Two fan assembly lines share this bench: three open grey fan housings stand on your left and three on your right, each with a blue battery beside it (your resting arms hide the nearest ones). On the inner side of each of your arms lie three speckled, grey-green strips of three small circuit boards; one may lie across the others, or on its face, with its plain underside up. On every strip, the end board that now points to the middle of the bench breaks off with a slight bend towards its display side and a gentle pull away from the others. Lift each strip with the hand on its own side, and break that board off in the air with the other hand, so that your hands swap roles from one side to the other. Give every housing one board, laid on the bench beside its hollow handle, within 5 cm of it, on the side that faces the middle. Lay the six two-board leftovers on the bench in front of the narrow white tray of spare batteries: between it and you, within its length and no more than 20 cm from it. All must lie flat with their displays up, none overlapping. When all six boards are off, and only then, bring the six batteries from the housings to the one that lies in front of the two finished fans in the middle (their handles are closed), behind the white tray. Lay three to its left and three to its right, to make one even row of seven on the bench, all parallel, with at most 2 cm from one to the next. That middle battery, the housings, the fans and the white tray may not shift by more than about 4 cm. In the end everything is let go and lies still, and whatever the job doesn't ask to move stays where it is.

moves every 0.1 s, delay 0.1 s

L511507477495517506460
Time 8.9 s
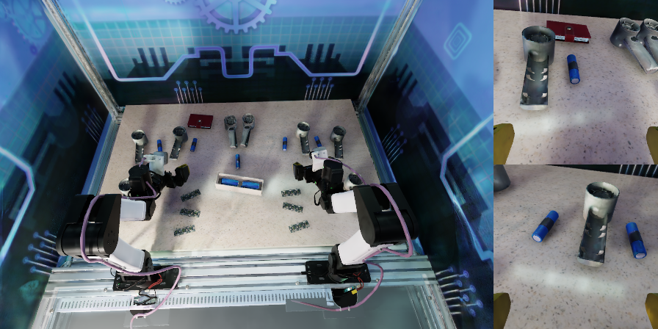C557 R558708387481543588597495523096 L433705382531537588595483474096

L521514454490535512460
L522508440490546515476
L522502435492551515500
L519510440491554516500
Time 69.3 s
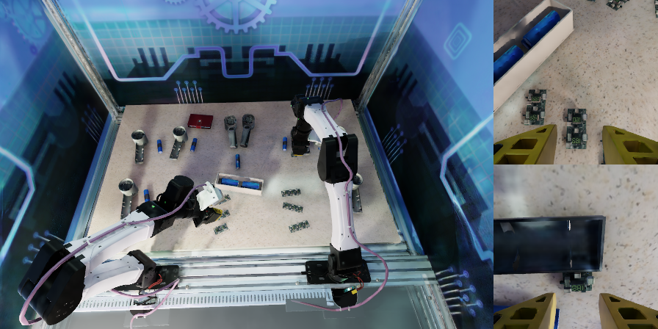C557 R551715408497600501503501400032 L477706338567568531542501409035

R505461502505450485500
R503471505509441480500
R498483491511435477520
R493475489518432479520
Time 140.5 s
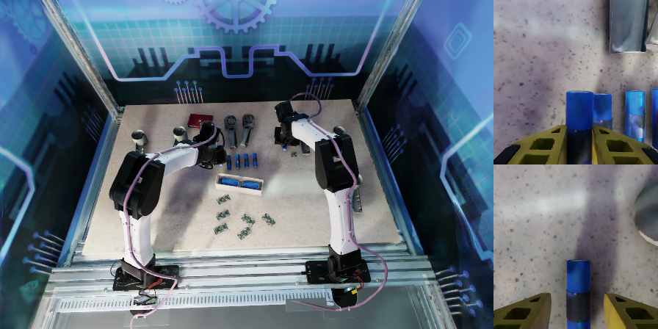C557 R539721421503590542599502489038 L474719396526585545595468504018

R501513496 L496523496496499502500
R501511496 L496523496496499502500
R502511496 L496523495496499502500
R502511496 L496523495496499502500
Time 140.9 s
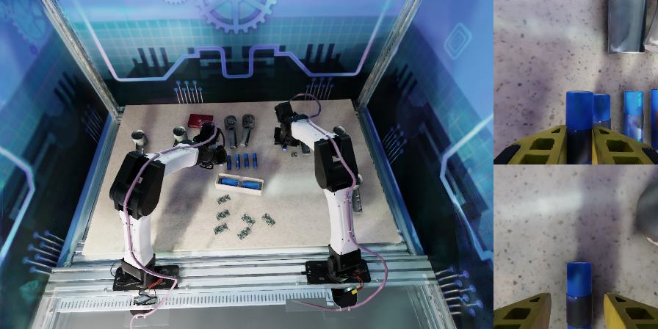C557 R539722421503590543599502489038 L475720396526585545595468505018

R501511496 L496519495497500502500
R501510496498501499494 L498510498498500501514
R501507496498501499494 L499501501500500500505
R501503498499500500492 L498498501
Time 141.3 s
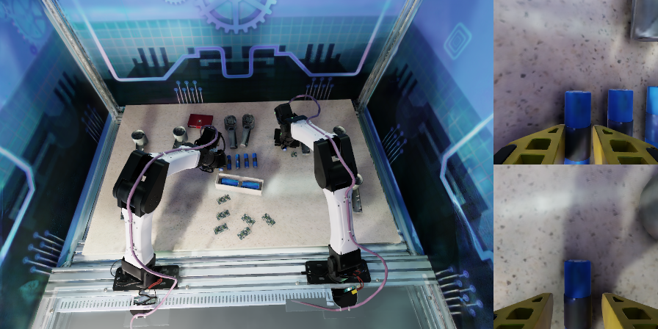C557 R540724420503591541599501489034 L474725395525587542595470506024

R501500500500500500495 L496499499
R500500500500500500493 L495494495498500501505
R500499500500500500495 L494490491496500502505
R500499500500500500484 L493478490495500503500
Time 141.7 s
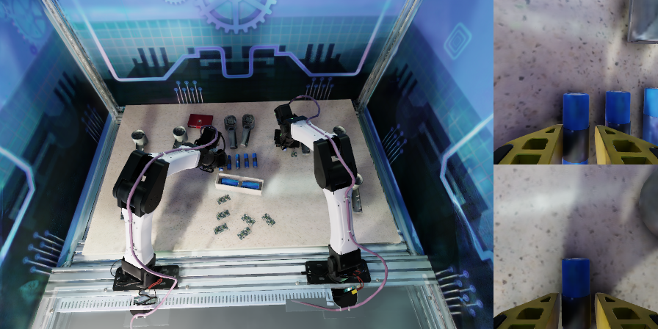C557 R540724420504591541599501489025 L474725395525587543595470506026

R500499500500500500486 L493465489495501503500
R498485497498499501492 L494450494497501502500
R496471494497499502493 L495437500502501500500
R476455490500493512493 L481443496504500501500
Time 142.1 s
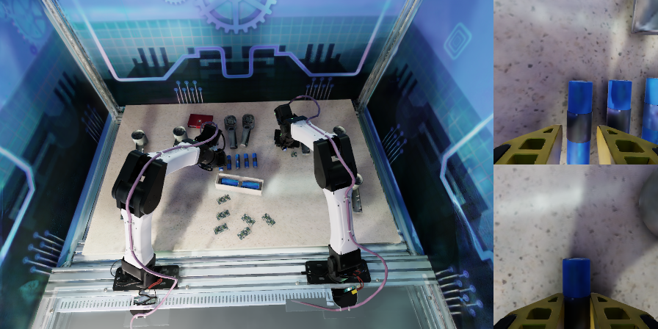C557 R540724420504592540599501489018 L473721393523590538596472507027

R455441487505488522490 L465457486504498503500
R439443476509484530490 L442473471501497508500
R428447466511481535490 L427486459498496511500
R435469466510485527490 L422490453497496513514
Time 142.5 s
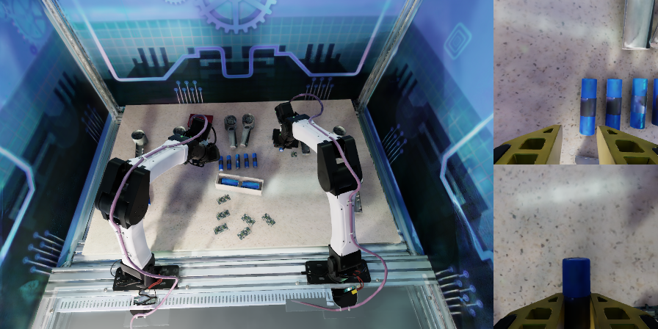C557 R532718413489592538599514496017 L463710390520588542596474510027

R446487473508491518490 L423488453498497512514
R461494483506495511490 L426487453498498512507
R471493489504496508490 L427488453498499512500
R480482499505497507490 L428489454498499512500
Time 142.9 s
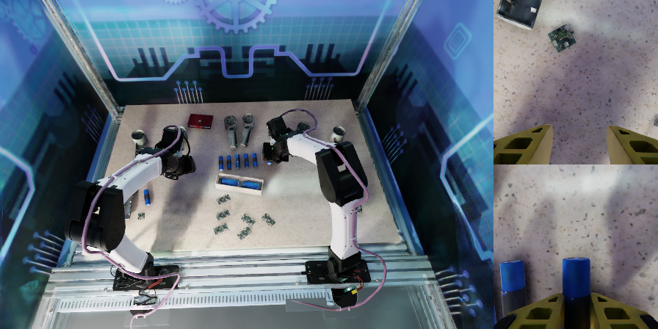C557 R519722399474590535597526504017 L437708375506591542597485519041

R486478503506498507490 L428491453497499512500
R490478503505498507490 L431496456498498512506
R490478502505498506490 L434501458498498512506
R490476503505497506490 L452508464497498509500
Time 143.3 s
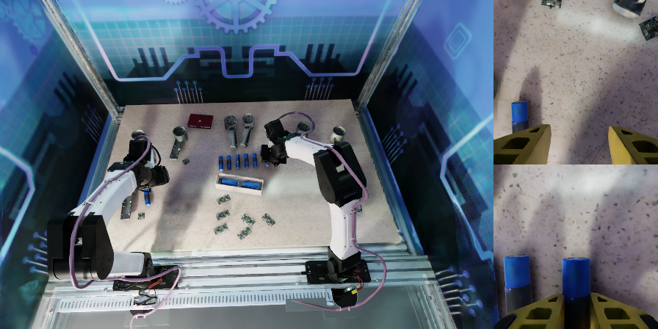C557 R518723399474590536596526504017 L416707364495591542596493527045

R489475504505497506490 L468511471497498506500
R489476504505497506490 L486506482498500503500
R489476504505497506490 L493499491
R490477504505498506490 L496492498502502502500
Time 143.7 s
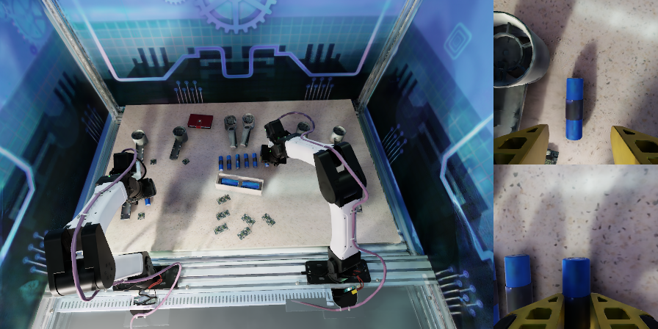C557 R518722399473589536596528505017 L406712355489593536595499532046

R492481503504498505490 L497492499503502502500
R495489502502498503490 L497492499503502502500
R497498500 L497492499503502502500
R499502499 L498493499
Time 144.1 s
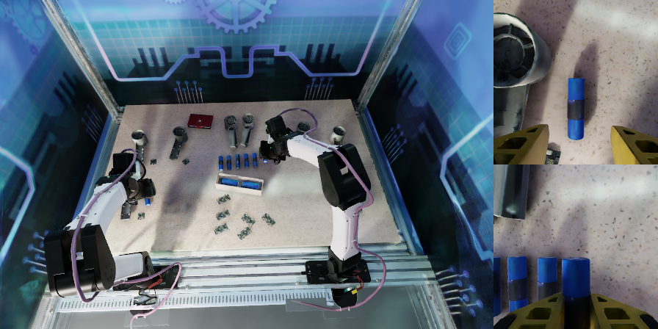C557 R516716400468586539594532507017 L406711355488592538595499530046

R500502500 L499497498
R500502500 L500500498
R501502500 L500501498
R501502500 L500501498
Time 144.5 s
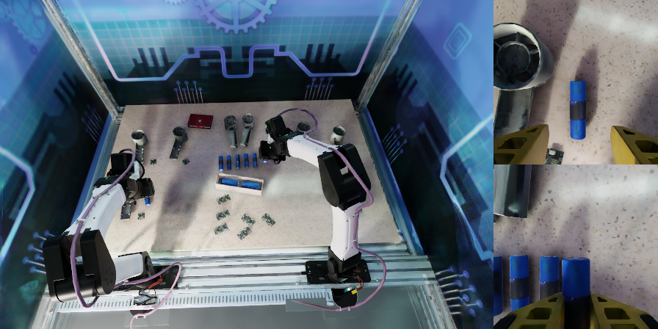C557 R516716400467586539594532507017 L405710355488591539596500529046

R501502500 L500501498
R501502500
R501502500
R501502500
R500502500
R500504501501500500490 L499510505502500500492
R500507502 L498519512505500500492
R499513501 L497528511505500500500
R497519501 L497530511504500500500
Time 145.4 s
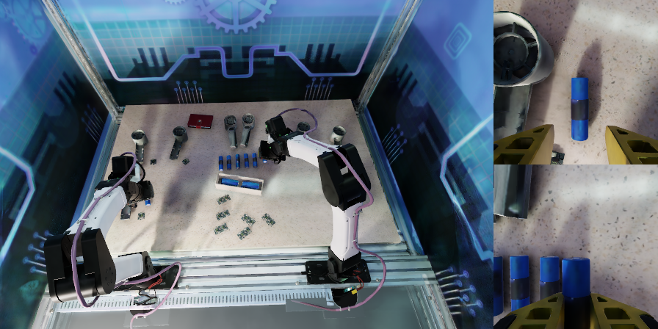C557 R515716400467586540594533508017 L405715354488591539595500530039

R497523499 L499525509503500500500
R497528495498501498490 L500519509502501500500
R500526494497501498490 L500514509
R502521495497501498490 L500513508
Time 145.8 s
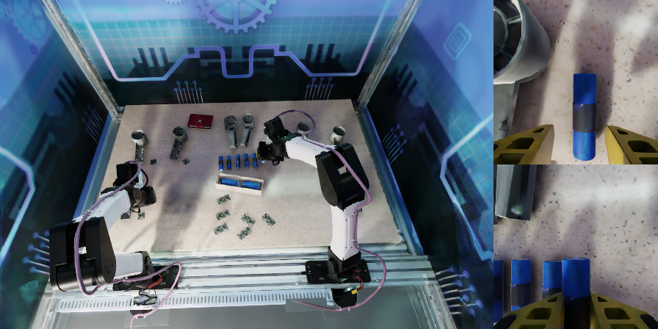C557 R513719400466585540594533509017 L405723353487591538595500530039

R504517496498502498490 L501512506501501500500
R504516496498502498490 L501511505
R504516496498502498490 L501508505
R504516496498502499490 L501506504500500499500
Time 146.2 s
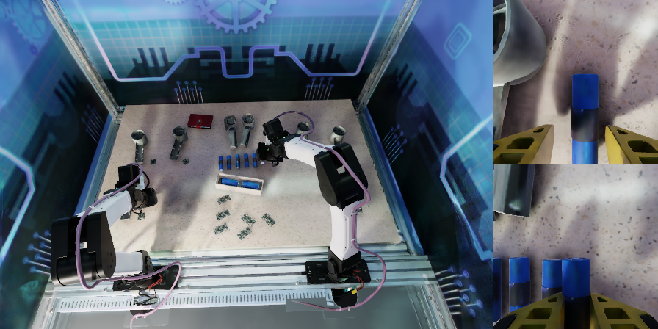C557 R513719400466585540594533509017 L405725353488591539595500530039

R504515497 L501504504
R503510498 L501503504
R501503501500501500514 L501502505500500500495
R501498502 L501502505500500500495
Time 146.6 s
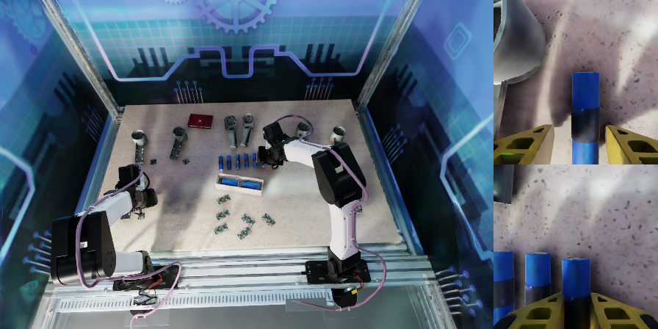C557 R514723399467587538594532509018 L405726353488592538595500530038

R503498501 L501501505501500500493
R506499499499501499494 L501501504500500500495
R507495495497501498500 L501501502500500500492
R507490491495501497500 L501501501499500499494
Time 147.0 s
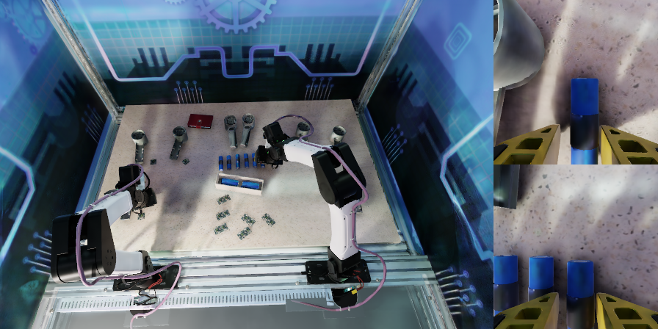C557 R514723399466586539594533509024 L404726354487591539595500530027

R507478490495500497500 L501501500499500499484
R507464490495500497500 L501500499499500499486
R507451494497500498500 L503488487493500499493
R506438499501500500500 L504476475488499498494
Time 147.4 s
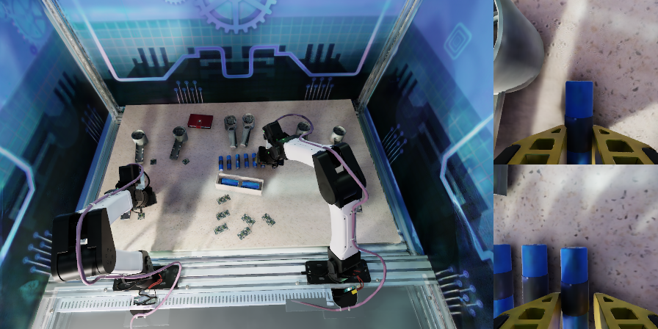C557 R515721396469589533595530507024 L404726354488592538595500530018

R509431496506499501500 L510451487492498497494
R513432489508497500500 L514429502500497497504
R513448466512490497500 L538438529507501492500
R510467445514483494500 L558458543509504487500
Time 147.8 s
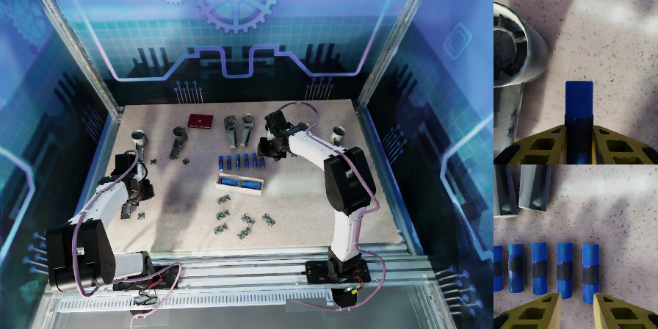C557 R516703395466585540594532511024 L409708358490592539596498529018

R509487426512480491527 L573486544506507484500
R502492426513478491527 L578501544503507483500
R500491429515478492514 L580500548505508482500
R502490432516479492500 L582494554508508481500
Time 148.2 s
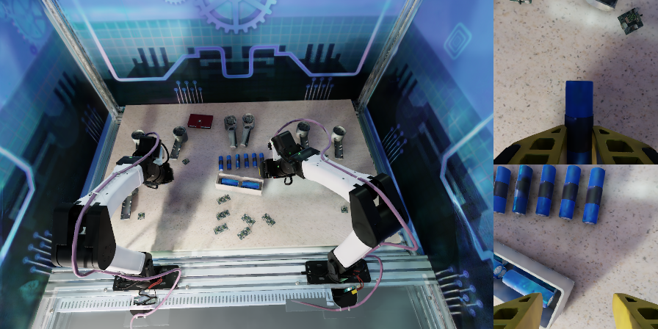C557 R519705367466586538592522532051 L431710371504593538598488519018

R501491435517479493500 L582492558509508481500
R500493438518479493500 L581493558509508481500
R499504446517479494500 L568503548508506485500
R499514454517479495500 L554511538507503489500
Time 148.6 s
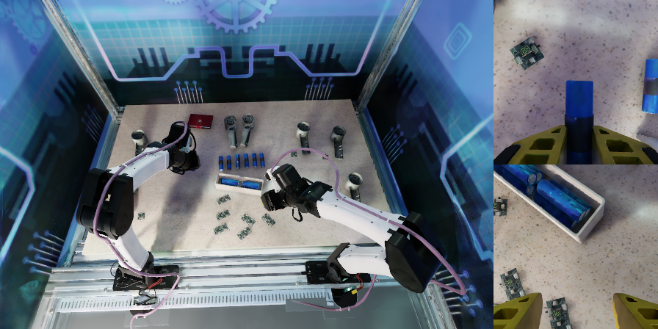C557 R519705345462583540584513553051 L451712386517590540597477510018

R502520466512483495500 L537513523504502493500
R503519475508487496500 L527510516503501495500
R501505491507493499500 L518499513503501495500
R499496500507496501500 L514491513505500495500
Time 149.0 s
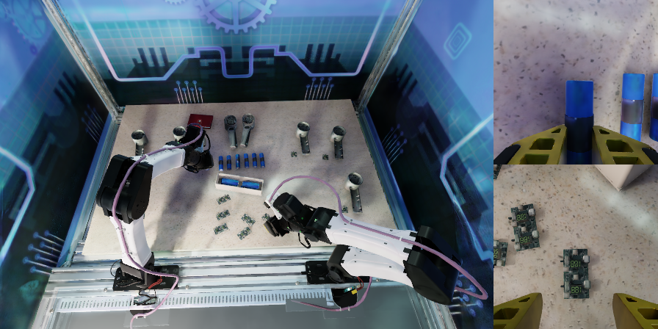C557 R521715331460584538573504568051 L461721390521590538596474508018

R498490505506498502500 L511487512505500495500
R498490505506498502500 L510488510505500495500
R498491504505498501500 L510489509504500496500
R499492503504499501500 L510489509504501496500
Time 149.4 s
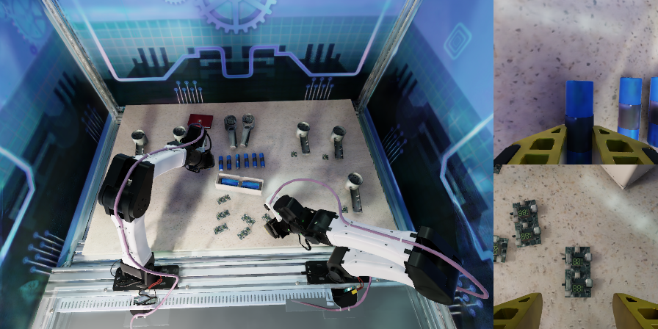C557 R521715331459582539572503570051 L462721392522589540596473508018

R499494502503499501500 L509490508504501496500
R499496501 L507493505503501497500
R500498501 L504497501
L502498500500500499490
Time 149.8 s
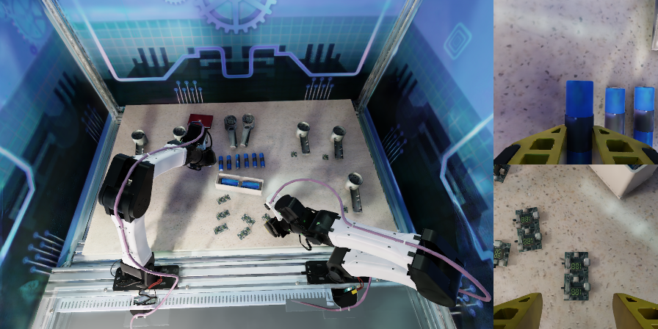C557 R520713331458581541571502570051 L463719394524587543595471507018

L501498499
L500499499500500500504
hold
R492506507502502503500 L502502499
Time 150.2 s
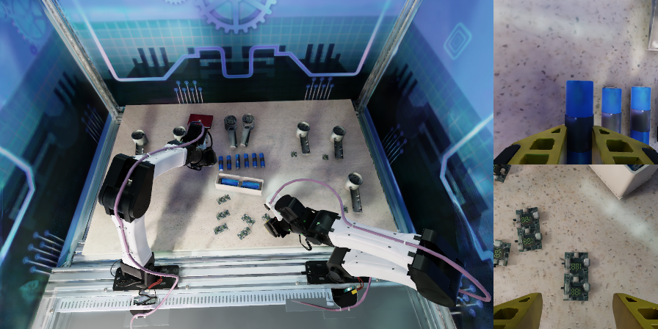C557 R520713331458581541571501571051 L464719394524587543595470507018

R483512514504503505500 L503505498502500499500
R487520511502503503500 L504511498
R494522505500502501500 L503517497
R497515502 L501522494498499501500
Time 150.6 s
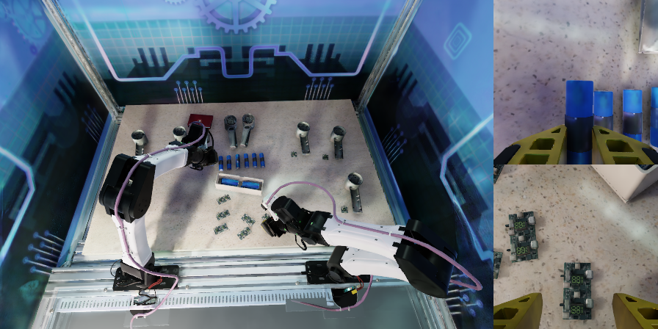C557 R518719333457580542571501570051 L466719395526585545595468505018

R498513501 L500524493497499502500
R500513500499502500500 L498523491496500503500
R501512499 L495519491496500503500
R501511499498501499500 L493516492496499503500
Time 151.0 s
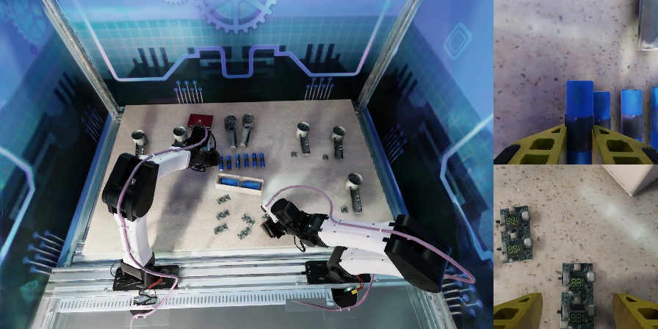C557 R518722334457579543571501570051 L468721395527585545595468505018

R502510498497501499500 L493516492496499503500
R502508498497501499500 L493516492496499503500
R502507497 L493516492497499503500
R502506497 L493515492497499502500
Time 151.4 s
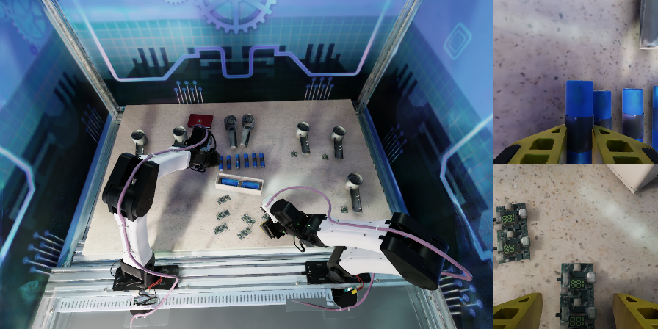C557 R518723334457579543571500570051 L467722394526586544595468505018

R502506497 L495510495
R503506497498501499494 L497503500500499501514
R502506497498501499494 L499499502501500500505
R502506497498501499490 L497499501
